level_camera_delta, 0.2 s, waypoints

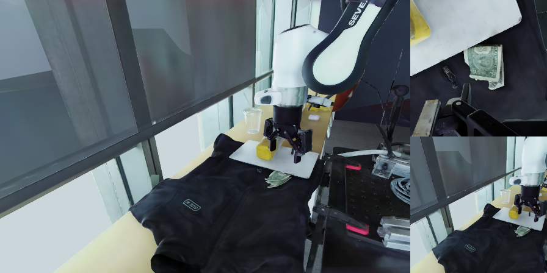R 213 325 526, 2 100 0, 49 0 -87, 89. Camera 444, -4 41 91, 100 9 0

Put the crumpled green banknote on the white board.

R487515507499492502500
